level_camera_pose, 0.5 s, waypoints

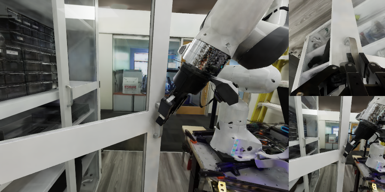R 58 137 351, -39 88 27, -57 0 -82, 15. Camera 126, 1 20 98, 100 -5 0
R514534338461588527443500418015

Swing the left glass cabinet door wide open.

R522534330463588529439501420000
